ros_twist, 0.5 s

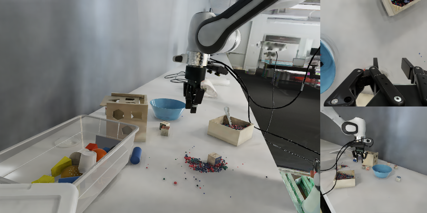R 451 -198 109, 1 1 -100, -52 85 0, 48. Camera 365 625 363, 23 -92 -30, -96 -27 9

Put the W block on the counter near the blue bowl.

twist: {linear: {x: 0.087, y: 0.000, z: -0.016}, angular: {x: 0.01, y: 0.00, z: 0.67}}
gripper: {position: 0.055}
